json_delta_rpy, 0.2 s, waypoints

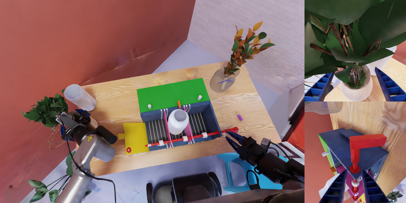R 238 -205 163, 76 30 -58, -61 1 -79, 31. L 454 524 238, 65 63 -42, 69 -72 0, 87. Camera 199 138 895, 37 -2 -93, -19 -98 -5

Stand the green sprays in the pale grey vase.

{"right": {"rotation": {"roll": 0.0, "pitch": 0.1, "yaw": 0.0}, "grip": 0.31}, "left": {"position": {"x": 7.5, "y": 7.2, "z": -5.0}, "grip": 0.86}}
